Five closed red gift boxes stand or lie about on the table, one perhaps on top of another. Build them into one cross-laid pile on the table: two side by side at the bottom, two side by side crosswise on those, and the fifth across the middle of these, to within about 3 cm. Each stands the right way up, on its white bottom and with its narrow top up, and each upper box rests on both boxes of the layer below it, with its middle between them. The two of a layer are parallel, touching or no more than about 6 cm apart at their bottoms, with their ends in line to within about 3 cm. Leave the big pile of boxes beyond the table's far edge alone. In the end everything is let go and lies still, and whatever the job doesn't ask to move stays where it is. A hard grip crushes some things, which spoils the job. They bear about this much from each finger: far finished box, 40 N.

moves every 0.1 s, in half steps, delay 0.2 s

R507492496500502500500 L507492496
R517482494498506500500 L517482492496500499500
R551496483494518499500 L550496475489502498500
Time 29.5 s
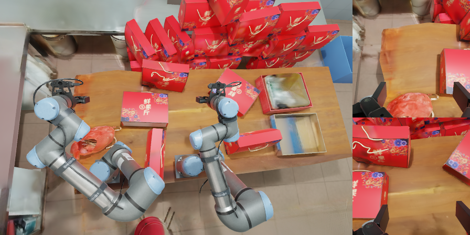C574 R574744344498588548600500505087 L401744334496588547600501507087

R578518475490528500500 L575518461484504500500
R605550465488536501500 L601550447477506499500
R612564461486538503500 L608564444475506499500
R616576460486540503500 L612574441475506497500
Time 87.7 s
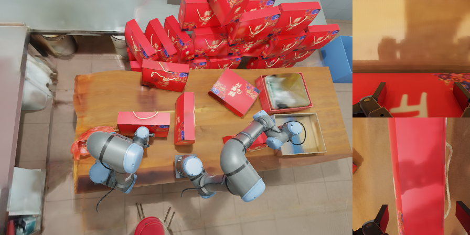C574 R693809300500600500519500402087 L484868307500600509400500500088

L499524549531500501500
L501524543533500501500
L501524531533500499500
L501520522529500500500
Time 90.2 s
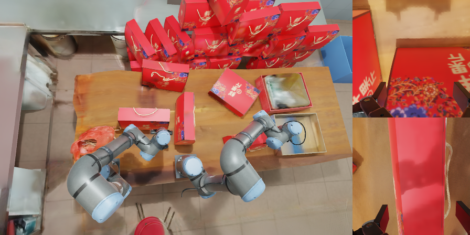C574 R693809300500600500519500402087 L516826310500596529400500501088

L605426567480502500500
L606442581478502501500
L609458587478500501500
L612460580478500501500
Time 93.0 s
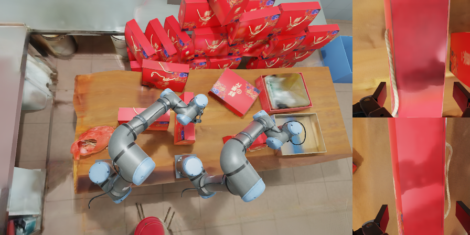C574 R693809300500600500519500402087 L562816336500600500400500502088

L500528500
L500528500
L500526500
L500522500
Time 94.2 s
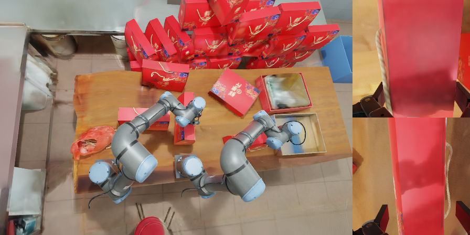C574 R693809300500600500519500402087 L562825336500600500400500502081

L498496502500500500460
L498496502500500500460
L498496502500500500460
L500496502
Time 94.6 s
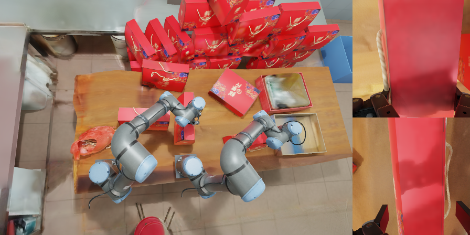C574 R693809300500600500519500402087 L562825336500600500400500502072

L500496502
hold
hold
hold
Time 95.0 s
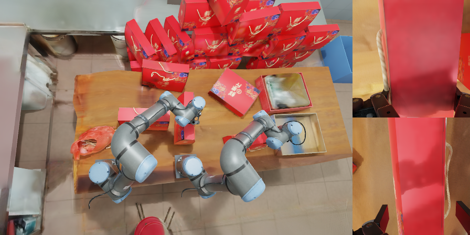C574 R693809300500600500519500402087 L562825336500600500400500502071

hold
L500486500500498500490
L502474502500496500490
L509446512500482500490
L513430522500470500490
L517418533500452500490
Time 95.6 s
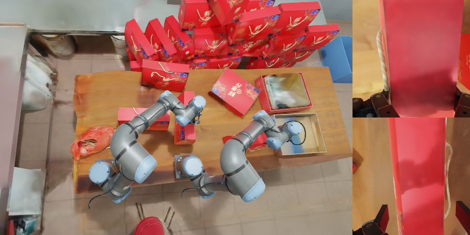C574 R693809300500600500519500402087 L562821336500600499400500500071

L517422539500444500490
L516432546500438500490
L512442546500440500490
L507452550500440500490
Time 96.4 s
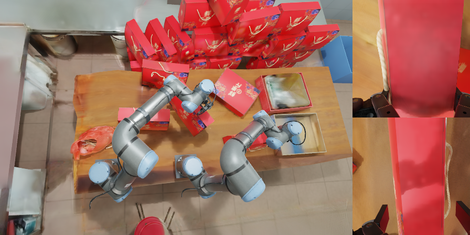C574 R693809300500600500519500402087 L566797351500600500422500437071

L459484573500440500490
L435496578498442500490
L423506578498446500490
L401518571498452500490
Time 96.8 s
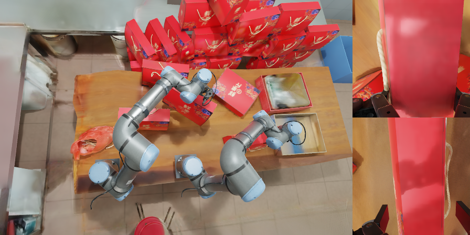C574 R693809300500600500519500402087 L561792364500600501452501412071

L391520565500458500490
L376528552500466500490
L374530544500472500490
L367532527500478500490
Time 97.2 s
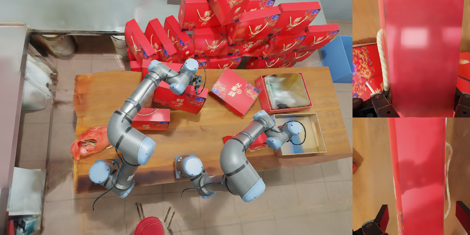C574 R693809300500600500519500402087 L542795377500600500480500402071

L365532517500482500490
L364534503500486500490
L364536497500488500490
L370544487500492500490
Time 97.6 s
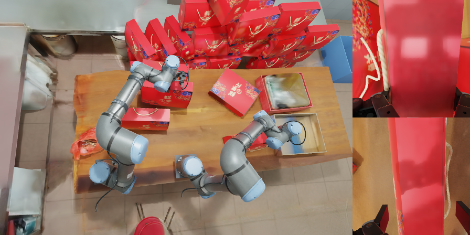C574 R693809300500600500519500402087 L518800382500600500494500400071

L374552485500494500490
L398562483
L415566486
L448564489
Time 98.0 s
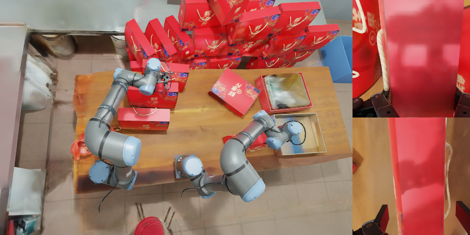C574 R693809300500600500519500402087 L495808380500600500499500400071

L465560491
L489542496
L495534497
L500518498
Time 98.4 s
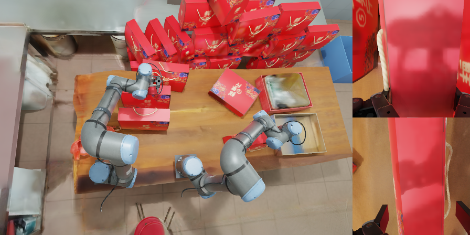C574 R693809300500600500519500402087 L485819379500600501499501400071

L500512498
L500506498
L500504500
L502504500
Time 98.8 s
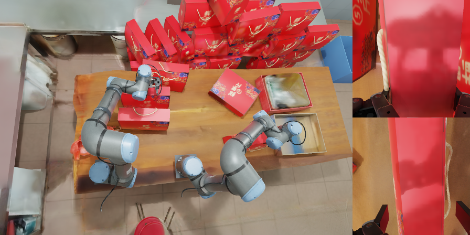C574 R693809300500600500519500402087 L485821378500600500499500400071

L502504500
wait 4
L500502498
L500504498
L500506500
L500506500
L500508498
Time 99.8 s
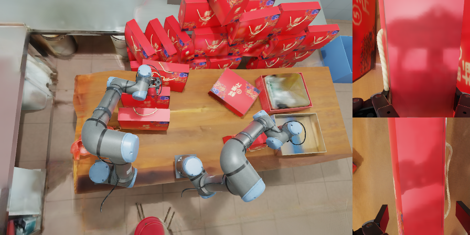C574 R693809300500600500519500402087 L485822378500600500499500400071

L500506498
L500508498
L500508500
L500508498
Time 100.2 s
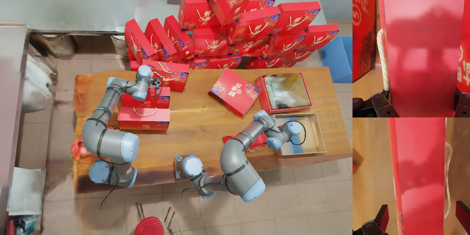C574 R693809300500600500519500402087 L485823378500600500499500400071

L500508498
L500506498
L500506500
L500506498
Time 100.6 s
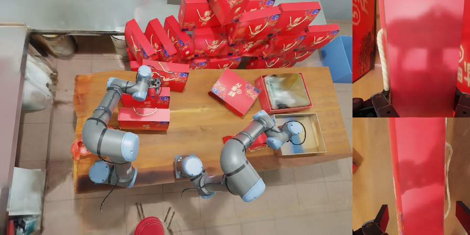C574 R693809300500600500519500402087 L485824378500600500499500400071

L500508498
L500508498
L500508498
L500500500
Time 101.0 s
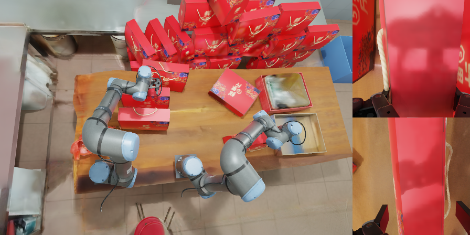C574 R693809300500600500519500402087 L485825378500600500499500400071

hold
L500498500
hold
hold
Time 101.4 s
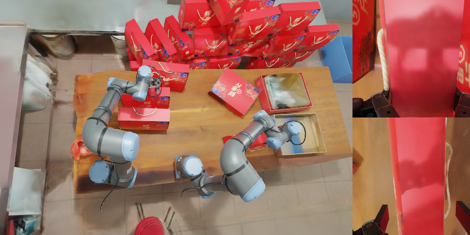C574 R693809300500600500519500402087 L485825379500600500499500400071

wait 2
L500498500500500500517
L500498500500500500517
L500498500500500500517
L500498500502500500512
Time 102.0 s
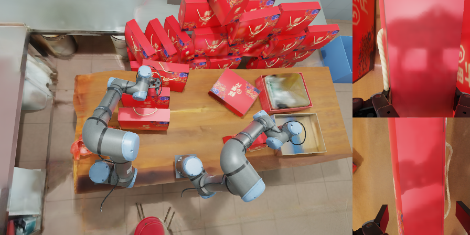C574 R693809300500600500519500402087 L485825379500600500499500400073

hold
hold
L500496498
L500492498
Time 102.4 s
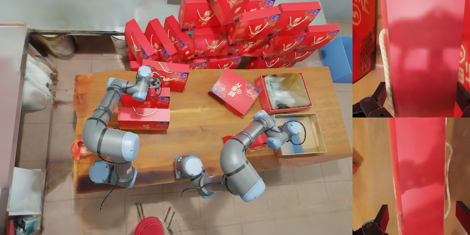C574 R693809300500600500519500402087 L485825379500600501499501400087

L500480500
L500470502
L500456502
L500448500
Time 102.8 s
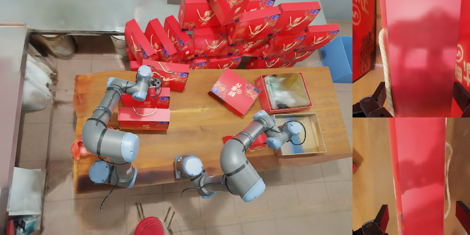C574 R693809300500600500519500402087 L485823378500600500499500400087

L500444500
L500448500
L500460502
L500470502
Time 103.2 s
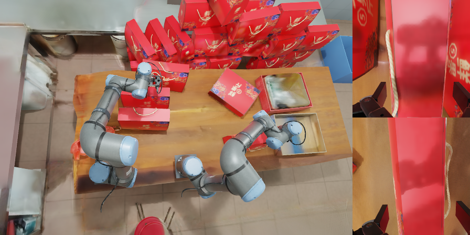C574 R693809300500600500519500402087 L485813378500600500499500400087

L500484502
L500492500
hold
hold
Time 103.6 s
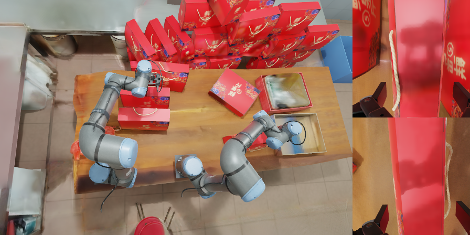C574 R693809300500600500519500402087 L485809378500600500499500400087

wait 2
L503488505
L506476509
L527468541
L546470568498502500500
L567490602498504500500
L576508612498506500500
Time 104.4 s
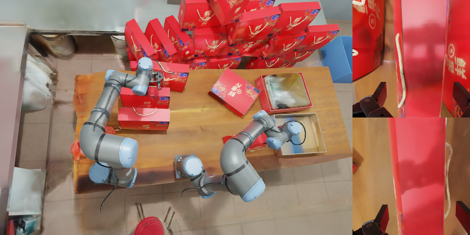C574 R693809300500600500519500402087 L488805382500600501499501400087

L581506619500508500500
L581490617500508502500
L579480616500506502500
L579482616500504502500
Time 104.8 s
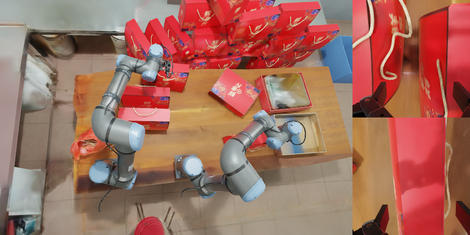C574 R693809300500600500519500402087 L503803405500600501494501400087

L570498604
L561514593498504500500
L542538562
L528548543
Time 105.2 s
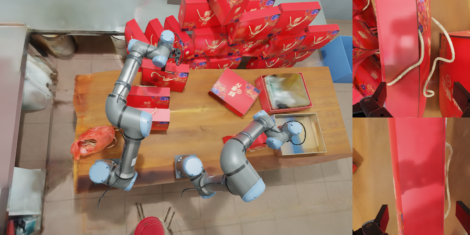C574 R693809300500600500519500402087 L515801423500600501493501400087

L512546516
L506532509
L502516502
L500510500
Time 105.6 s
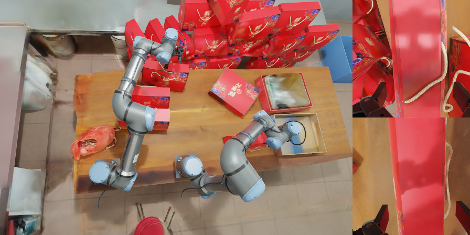C574 R693809300500600500519500402087 L520807430500600500491500400087

L500504500
L500506500
L500504500
L500504500
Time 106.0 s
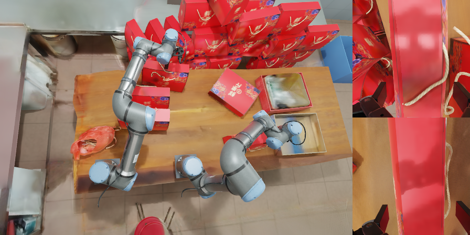C574 R693809300500600500519500402087 L520808430500600500491500400087

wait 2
L500510498
L500514498
L499524496
L499524496502498500500
L499530494
L501526496
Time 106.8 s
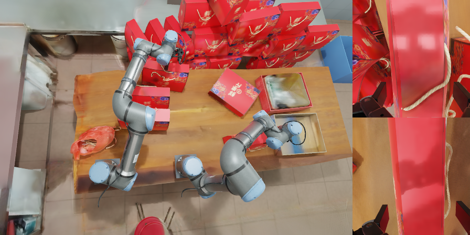C574 R693809300500600500519500402087 L520813430499600500492500400087

L502524498
L500522498
L500522500
L500522500
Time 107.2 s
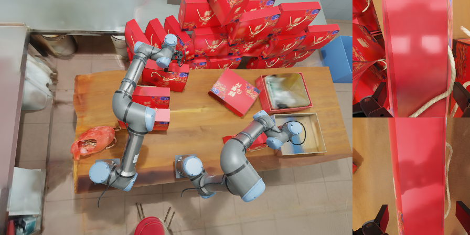C574 R693809300500600500519500402087 L520819429500600500492500400087

L500518502
L500522498
L500516500
L500512500
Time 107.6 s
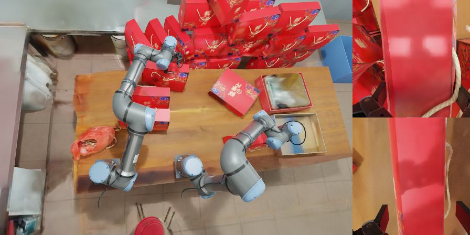C574 R693809300500600500519500402087 L520822429500600500492500400087

L500506500
hold
L500498498498500498460
L500496500500500498460
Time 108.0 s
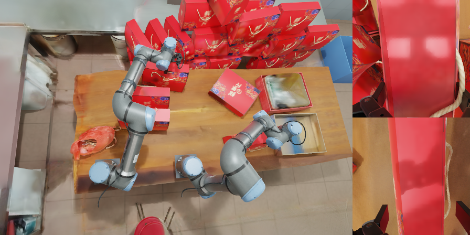C574 R693809300500600500519500402087 L520824429500600500492500400087

L500494502500500500460
L496498501500498500460
L496498501500498502460
L500498500500500500460
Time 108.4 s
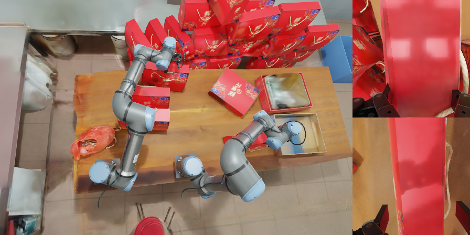C574 R693809300500600500519500402087 L520824429500600500492500400069

L498498500500500500460
hold
hold
hold
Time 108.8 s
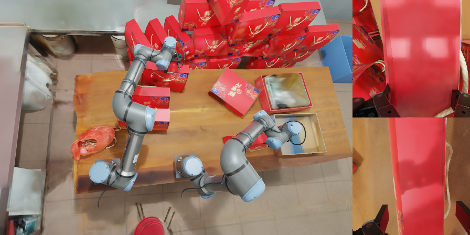C574 R693809300500600500519500402087 L520824429500600500493500400069

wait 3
L500484500
L500470498
L495432495
L490404490
L482372483
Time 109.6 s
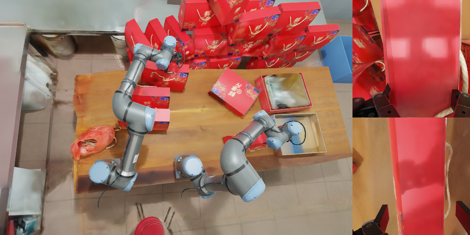C574 R693809300500600500519500402087 L520821429500600499493499400069

L478362476
L473356469500502500490
L470358466500504500490
L465358463
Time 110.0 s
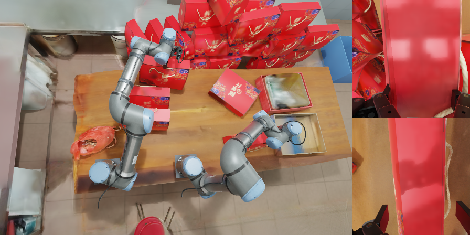C574 R693809300500600500519500402087 L516799425500600499493499400069

L465358461502504500490
L462362455502506500490
L459364452502508500490
L455368446500510500490
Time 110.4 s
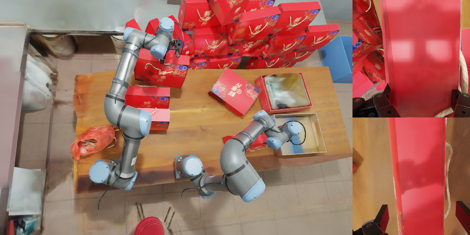C574 R693809300500600500519500402087 L510774418500600499490499400069

L453370445500512500490
L449378435500518500490
L445384428502522500490
L440414415502534500490
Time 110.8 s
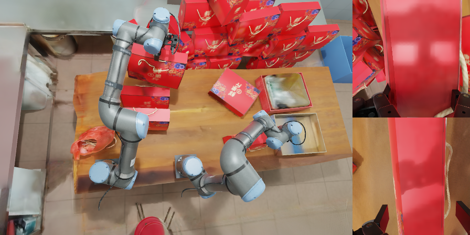C574 R693809300500600500519500402087 L502751408500600499484499401069

L437442407500544500490
L439488407500554500490
L444514412500558500490
L450544421500560500490
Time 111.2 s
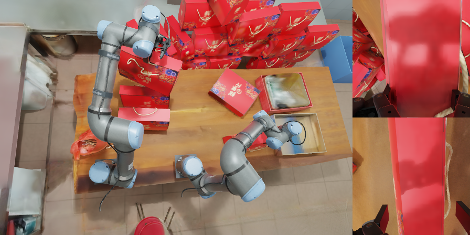C574 R693809300500600500519500402087 L491736393500600500462500408069

L451548427500562500490
L453546435500562500490
L451538435502562500490
L450524439502562500490
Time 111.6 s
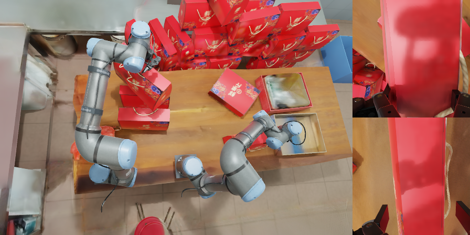C574 R693809300500600500519500402087 L481743378500600500430500429069

L448516440500564500490
L449506446500564500490
L447504446500562500490
L451512453500554500490
